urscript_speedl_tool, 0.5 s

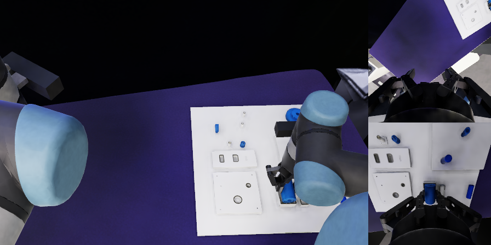R 251 755 365, 1 100 -4, 100 -1 3, 30. L -250 486 281, -2 100 1, 85 2 -53, 85. Camera 803, 0 81 59, 100 0 0

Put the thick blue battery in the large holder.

speedl(in_tool([-0.004, -0.002, 0.007, 0.00, 0.00, 0.00]), a=5) # right
rq_move(195) # right
speedl(in_tool([0.000, 0.000, 0.000, 0.00, 0.00, 0.00]), a=5) # left
rq_move(0) # left
